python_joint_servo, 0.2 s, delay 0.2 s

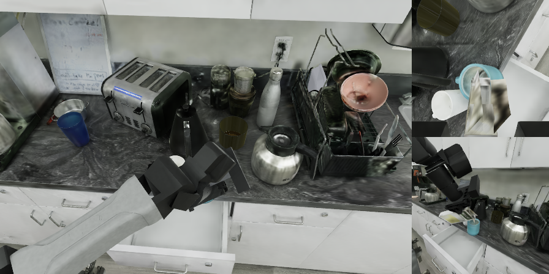R joints -38 85 90 -63 -20 23, 299 -140 389, 60 -3 -80, -66 -58 -48, 18. Camera -2 -255 944, 65 16 -74, 24 -97 0
arm.servo_j([-0.664, 1.483, 1.576, -1.107, -0.354, 0.399])
arm.gripper.move(0.018)

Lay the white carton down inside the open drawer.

arm.servo_j([-0.670, 1.508, 1.436, -1.173, -0.214, 0.524])
arm.gripper.move(0.015)
